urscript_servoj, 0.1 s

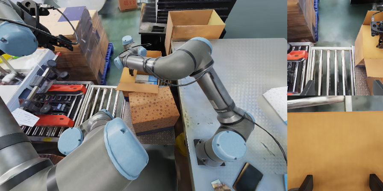R joints -43 -144 -60 -68 90 -38, 642 141 323, 0 0 -100, 100 -8 0, 86. L joints -46 -53 -110 -85 71 41, 372 404 760, 50 0 -87, -1 -100 -1, 87. Camera -106 -8 1102, 54 5 -84, 3 -100 -4
servoj([-0.7516, -2.5143, -1.0474, -1.1805, 1.5688, -0.6692]) # right
rq_move(6) # right
servoj([-0.7963, -0.9184, -1.9222, -1.4900, 1.2431, 0.7176]) # left
rq_move(2) # left

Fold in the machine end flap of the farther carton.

servoj([-0.7534, -2.5097, -1.0519, -1.1792, 1.5694, -0.6706]) # right
rq_move(5) # right
rq_move(1) # left
